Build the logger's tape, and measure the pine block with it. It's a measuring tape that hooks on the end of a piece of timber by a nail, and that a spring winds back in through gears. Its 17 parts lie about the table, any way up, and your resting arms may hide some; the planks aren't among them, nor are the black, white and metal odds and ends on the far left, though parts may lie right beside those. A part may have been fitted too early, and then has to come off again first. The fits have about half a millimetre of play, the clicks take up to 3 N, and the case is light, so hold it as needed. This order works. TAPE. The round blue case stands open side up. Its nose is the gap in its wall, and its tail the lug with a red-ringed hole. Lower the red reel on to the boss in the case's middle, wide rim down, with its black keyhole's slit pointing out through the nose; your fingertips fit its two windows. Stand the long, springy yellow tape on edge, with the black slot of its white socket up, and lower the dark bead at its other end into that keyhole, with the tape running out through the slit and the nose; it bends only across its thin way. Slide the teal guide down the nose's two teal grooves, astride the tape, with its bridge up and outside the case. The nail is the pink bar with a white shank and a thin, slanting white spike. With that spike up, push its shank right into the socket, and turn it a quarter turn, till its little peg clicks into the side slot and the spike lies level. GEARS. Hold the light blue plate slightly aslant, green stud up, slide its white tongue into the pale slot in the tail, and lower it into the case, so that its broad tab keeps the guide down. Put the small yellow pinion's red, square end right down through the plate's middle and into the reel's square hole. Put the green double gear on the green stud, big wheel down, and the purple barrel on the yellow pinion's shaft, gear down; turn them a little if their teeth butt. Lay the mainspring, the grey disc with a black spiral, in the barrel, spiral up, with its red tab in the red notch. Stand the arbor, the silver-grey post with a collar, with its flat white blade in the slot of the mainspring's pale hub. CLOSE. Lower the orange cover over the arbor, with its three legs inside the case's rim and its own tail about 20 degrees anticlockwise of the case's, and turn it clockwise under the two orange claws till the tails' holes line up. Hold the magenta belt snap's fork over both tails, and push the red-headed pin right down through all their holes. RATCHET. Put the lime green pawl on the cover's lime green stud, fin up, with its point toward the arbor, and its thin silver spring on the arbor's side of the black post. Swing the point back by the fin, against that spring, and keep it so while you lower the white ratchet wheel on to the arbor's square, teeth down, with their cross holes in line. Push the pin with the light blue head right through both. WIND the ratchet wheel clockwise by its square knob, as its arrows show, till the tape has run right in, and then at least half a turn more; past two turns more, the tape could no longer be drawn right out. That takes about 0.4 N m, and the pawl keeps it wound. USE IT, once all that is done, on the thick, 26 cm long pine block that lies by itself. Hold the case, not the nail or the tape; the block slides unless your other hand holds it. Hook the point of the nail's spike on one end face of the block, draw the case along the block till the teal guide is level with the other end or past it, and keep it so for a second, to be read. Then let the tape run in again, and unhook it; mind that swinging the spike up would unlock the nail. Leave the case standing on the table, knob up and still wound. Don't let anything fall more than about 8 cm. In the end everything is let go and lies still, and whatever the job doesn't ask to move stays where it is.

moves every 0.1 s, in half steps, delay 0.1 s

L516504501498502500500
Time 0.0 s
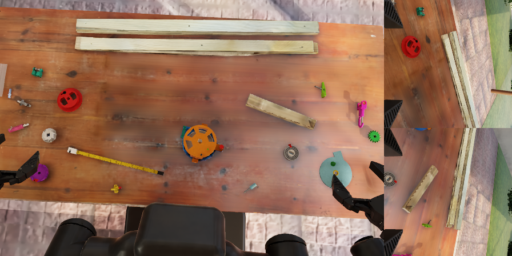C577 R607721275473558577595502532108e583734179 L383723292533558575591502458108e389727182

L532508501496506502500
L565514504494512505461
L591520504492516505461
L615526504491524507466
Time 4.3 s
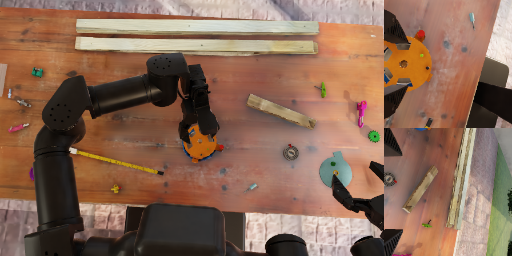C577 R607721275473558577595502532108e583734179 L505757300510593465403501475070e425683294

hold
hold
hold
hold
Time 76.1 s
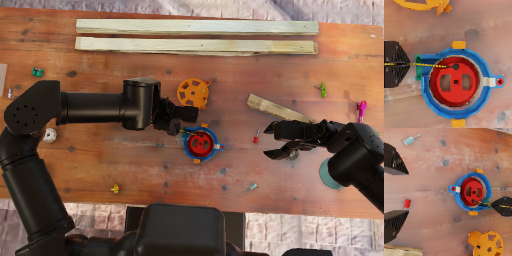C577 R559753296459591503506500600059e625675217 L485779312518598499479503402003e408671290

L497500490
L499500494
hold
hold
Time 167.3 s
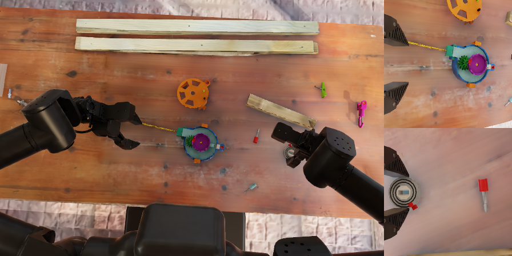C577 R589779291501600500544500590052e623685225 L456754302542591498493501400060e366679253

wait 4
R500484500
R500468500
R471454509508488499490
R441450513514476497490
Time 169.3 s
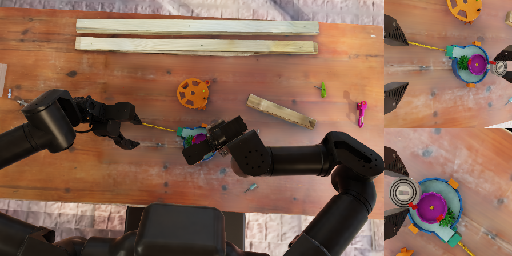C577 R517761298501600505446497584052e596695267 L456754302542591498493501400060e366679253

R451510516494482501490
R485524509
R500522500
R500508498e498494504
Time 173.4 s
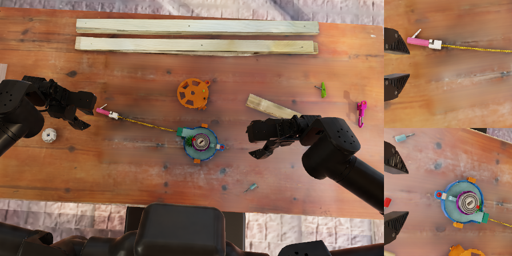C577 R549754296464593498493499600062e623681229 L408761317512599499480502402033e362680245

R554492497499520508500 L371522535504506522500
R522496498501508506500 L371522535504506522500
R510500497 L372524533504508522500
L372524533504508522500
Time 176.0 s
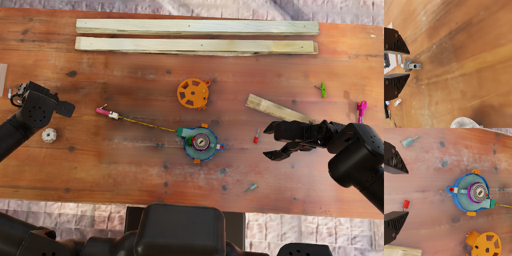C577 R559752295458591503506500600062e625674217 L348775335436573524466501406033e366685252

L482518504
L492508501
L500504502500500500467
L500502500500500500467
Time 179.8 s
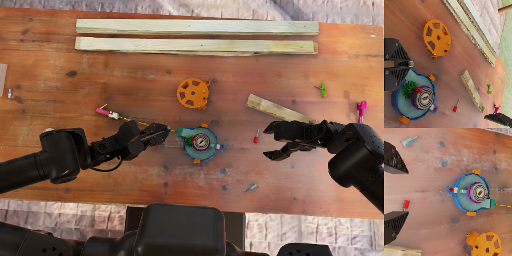C577 R559752295458591503506500600062e625674217 L482753305563562546554507416009e364687247

L622506453506484475491
L611508456504486480491
L562526473501492490491
L521538486
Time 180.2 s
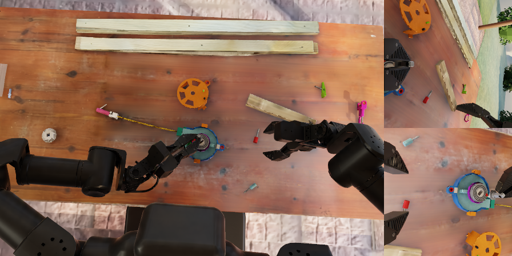C577 R559752295458591503506500600062e625674217 L505754298566549557564502423009e375699262

L498528500
L500508500
hold
hold
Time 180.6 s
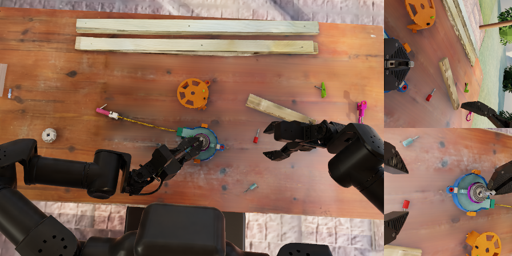C577 R559752295458591503506500600062e625674217 L506758297566549557565502424009e378702264

L502504500
L500510500
L500516500
L500516500
L502510498
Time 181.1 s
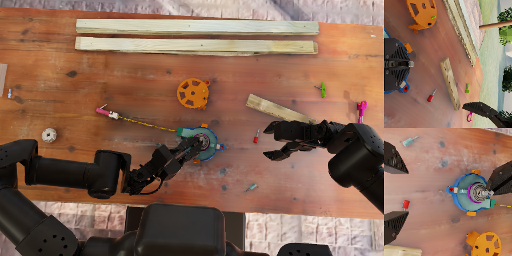C577 R559752295458591503506500600062e625674217 L506760298566549557565502424009e378703263

L502504498
hold
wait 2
L500504500
L500510500
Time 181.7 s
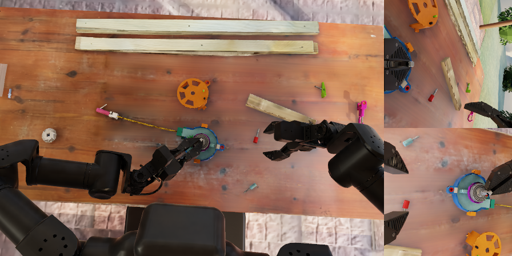C577 R559752295458591503506500600062e625674217 L506761297566549557565502424009e378704263

L500512498
L500512498
L500506500
hold
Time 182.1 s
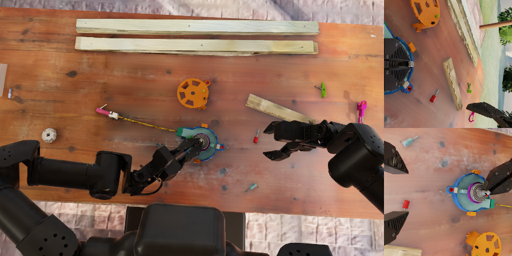C577 R559752295458591503506500600062e625674217 L506762297566549557565502424009e378705263

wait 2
L500500500498500500514
L500500500498500500510
L500500500500500500508
hold
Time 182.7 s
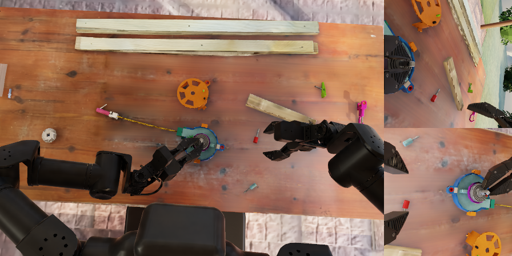C577 R559752295458591503506500600062e625674217 L506763297566549557565501424017e378705263

hold
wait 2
L494484495
L487470489
L478446504495512506540
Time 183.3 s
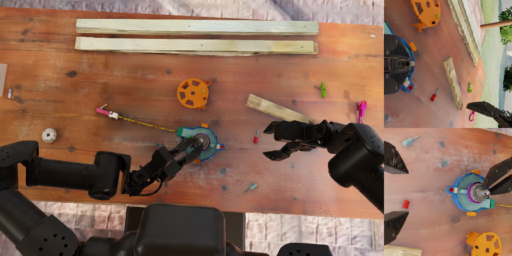C577 R559752295458591503506500600062e625674217 L505761296566549557565501424018e377702263

L474430522491524513540
L483434576494538521540
L493464605491552531522
L492480637495552535511
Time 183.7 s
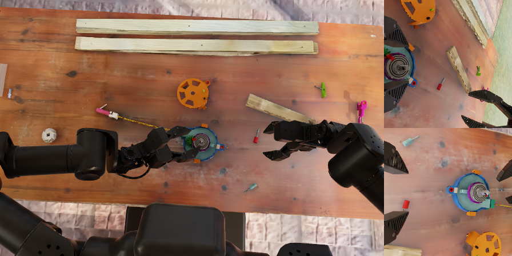C577 R559752295458591503506500600062e625674217 L501753301570564532543499410061e375689265

L492494635497550536500
L489520629499550538500
L491536627499550538500
L490546613501546538500
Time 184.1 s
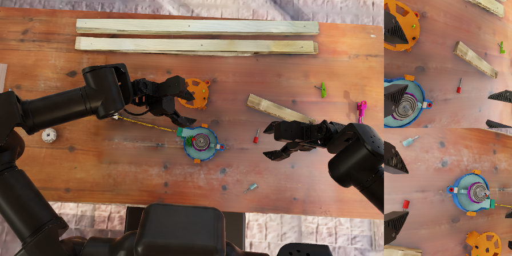C577 R559752295458591503506500600062e625674217 L500755325558582502501502400068e394677283

L491544605505542534500
L491534575504528524500
L490526551503516516500
L492516525501508508500
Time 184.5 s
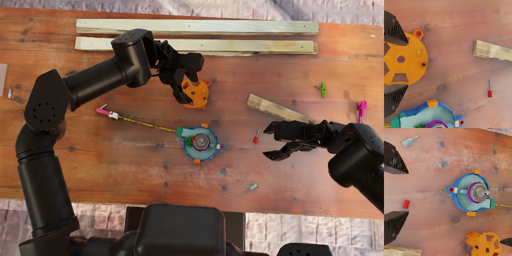C577 R559752295458591503506500600062e625674217 L499762343537592490472501404068e418676293

L499508508
L496504500
L498504498
L498504498
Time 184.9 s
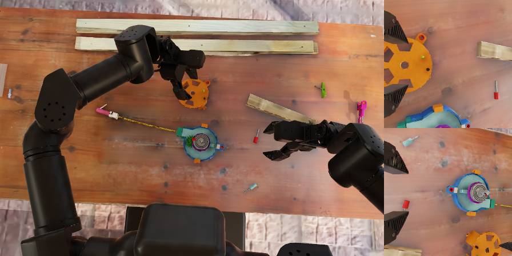C577 R559752295458591503506500600062e625674217 L499763345536593490471501404068e421677293

L498504498
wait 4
L504510500
L506520497500498500500
L510532495500496500500
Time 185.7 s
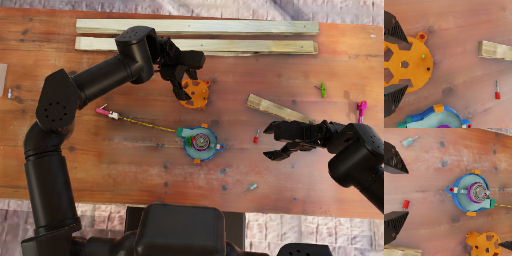C577 R559752295458591503506500600062e625674217 L499764345536593490472501404068e422678293

L512538495
L514532495
L510524497
L506514499
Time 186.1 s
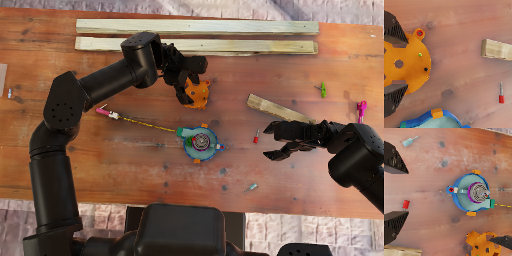C577 R559752295458591503506500600062e625674217 L501771344536593490473500404068e424681294

L504508500
L502502502500498500460
L502500502500498500460
L502500502502500500460
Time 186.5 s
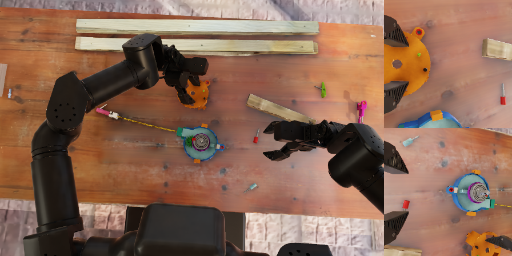C577 R559752295458591503506500600062e625674217 L501772343536593490473500404057e424682294

L502502500500500500460
L502500500500500500460
L500500500500500500460
hold
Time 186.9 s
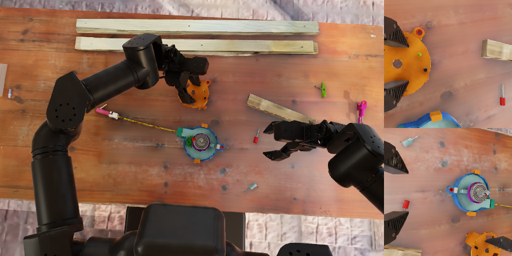C577 R559752295458591503506500600062e625674217 L502772344536593491473501404056e424682294

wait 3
L500486500
L500470500
L501436494500502498490
L505408490502506498490
L512402455502520498490
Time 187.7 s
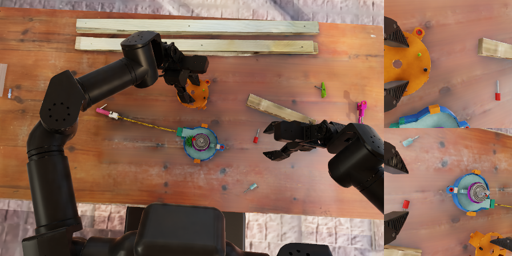C577 R559752295458591503506500600062e625674217 L501765342536593490472500404056e422678293

L515408422502532498490
L516418404502538500490
L516422402502540500490
L517446392502544500490
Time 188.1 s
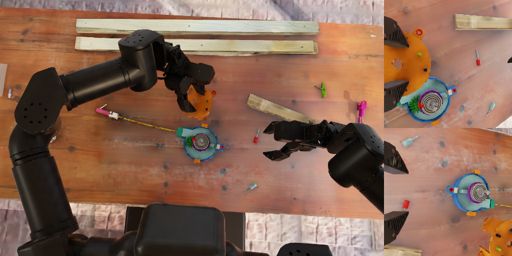C577 R559752295458591503506500600062e625674217 L504748326532593482452500412056e417668292

L518468386502546498490
L516500386500544500490
L513522396500540500490
L508550435500524500490
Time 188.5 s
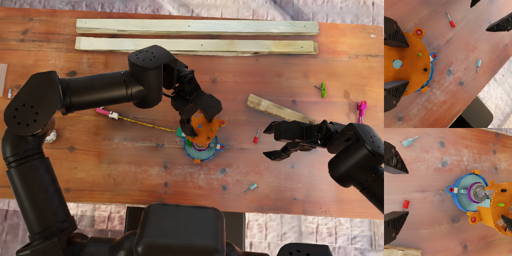C577 R559752295458591503506500600062e625674217 L507745303526593474427501432056e415664291

L504570474500510500490
L497558494
L500540498
L500518502
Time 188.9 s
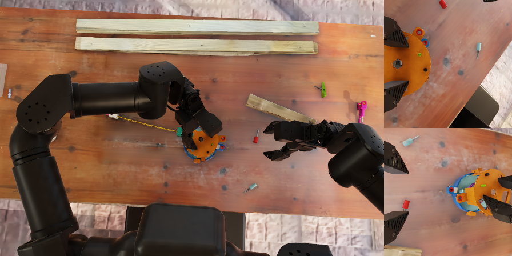C577 R559752295458591503506500600062e625674217 L507756297523593472422501438056e417669292

L500504500
hold
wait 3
L502504502500496500490
L502512502502494500490
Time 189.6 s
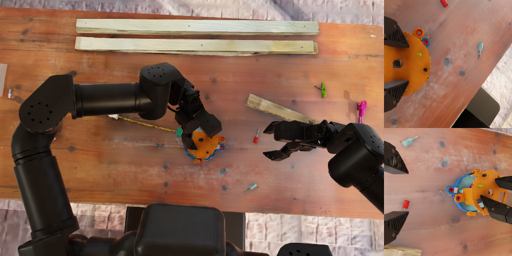C577 R559752295458591503506500600062e625674217 L507758297524593472422501438056e417670292

L502520498
L498526496
L496520498
L498508498
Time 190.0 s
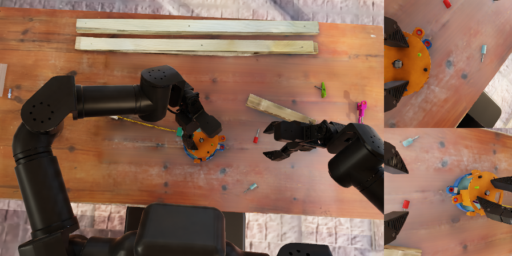C577 R559752295458591503506500600062e625674217 L508761297524593473423502436056e417672292

hold
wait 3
L500504500
L500504500
L502508498500500504490
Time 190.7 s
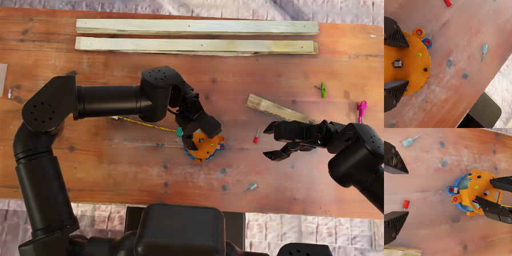C577 R559752295458591503506500600062e625674217 L508762297524593473423501436056e418672293

L504510498505500508490
L502508498507500509490
L500506498509500511490
L500504500505500508490
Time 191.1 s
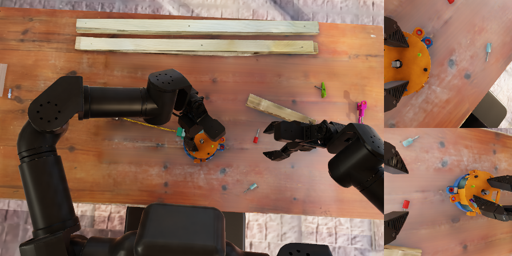C577 R559752295458591503506500600062e625674217 L508764297519595476423499436056e421671293

L502502500
L500502500
hold
L502502496
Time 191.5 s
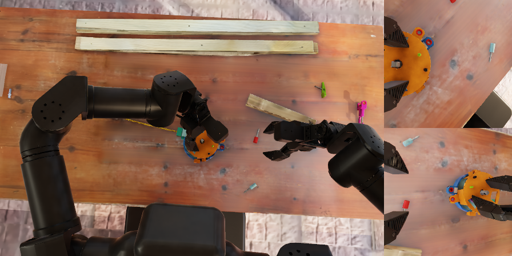C577 R559752295458591503506500600062e625674217 L508764297517596477423499436056e422671293

L502502496498500498490
L500502498495500494490e484518499
L498504498493500491490
L498502500493500491490
L498502500493500491490
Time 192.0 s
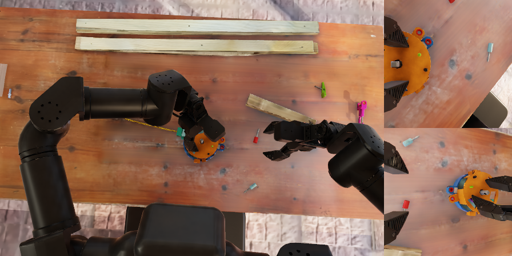C577 R559752295458591503506500600062e625674217 L508765297521594475423500436056e420674293

L498502500495500494490
L498502500
L498502500
L498504498
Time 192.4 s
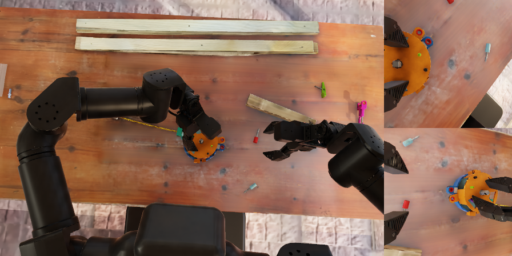C577 R559752295458591503506500600062e625674217 L508766297524593472423501436056e418675293

hold
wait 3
L498502498500506500490
L498502498500514500490
L498502498500518502490
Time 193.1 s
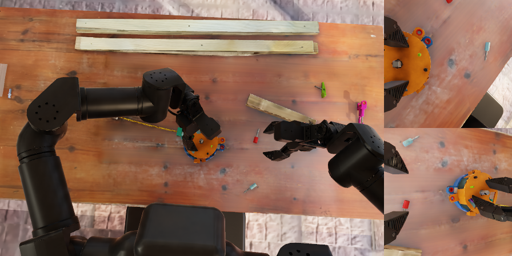C577 R559752295458591503506500600062e625674217 L508766297524593472421502439056e418676293

L496502498500520502490
L496502500500522500490
L496502500498522500490
L498502500498522502490
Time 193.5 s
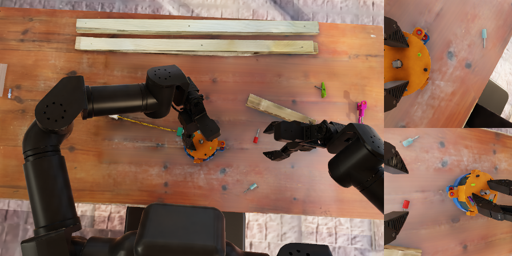C577 R559752295458591503506500600062e625674217 L507766297519593469412501452056e422677293

L498502500500522502490
L498502500500518500490
L498502502500514500490
L498502502500508502490
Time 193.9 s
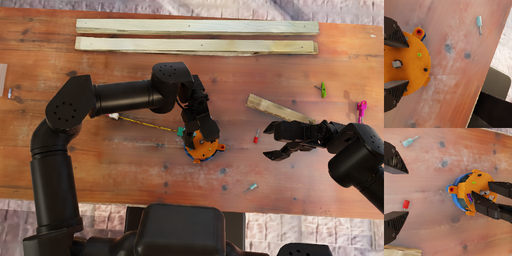C577 R559752295458591503506500600062e625674217 L507766297514593466406501466056e426678294

hold
Le494510499
Le494510499
hold
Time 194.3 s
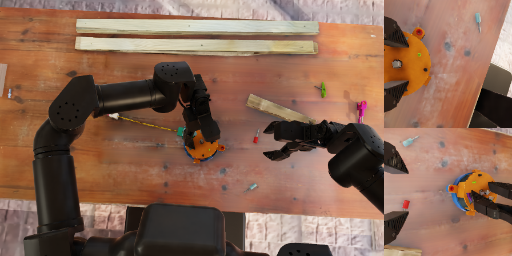C577 R559752295458591503506500600062e625674217 L507766297512593466405501468056e427679294

hold
hold
L498500500500500500514
L498500500500500500511
